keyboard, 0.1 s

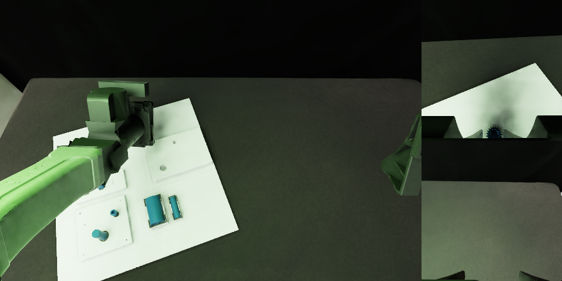R 286 335 132, 2 68 73, 100 -1 -2, 74. L -179 535 315, 7 64 76, 100 0 -9, 29. Camera 567, -2 88 47, 100 2 0

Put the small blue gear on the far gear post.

L> x2
